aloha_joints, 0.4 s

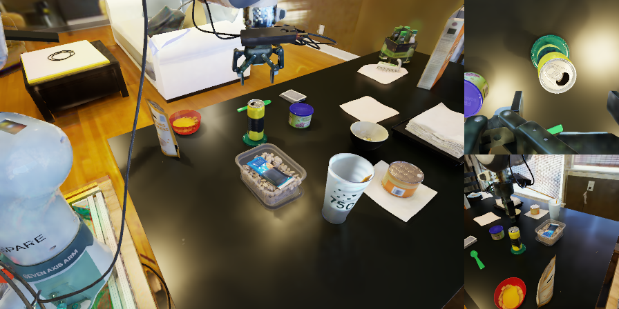R joints 48 24 -33 -104 15 123 -55, 607 201 218, 0 0 -100, -90 45 0, 87. Camera 159 -396 575, 38 65 -65, 85 -53 -3
[0.840, 0.424, -0.583, -1.808, 0.270, 2.153, -0.954, 0.99]

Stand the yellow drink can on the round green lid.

done
